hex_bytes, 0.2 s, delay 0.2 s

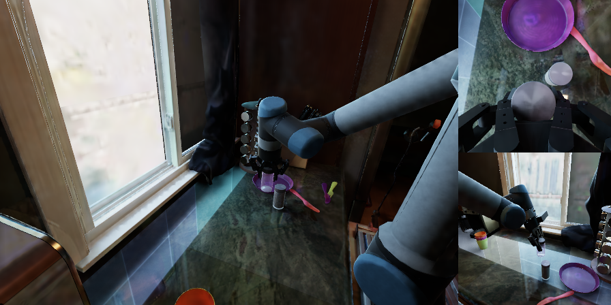R 145 398 700, 9 94 33, 96 1 -27, 39. Camera 551, 1 40 92, 100 -1 0

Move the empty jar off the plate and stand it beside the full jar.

7B881786D800800800FF0
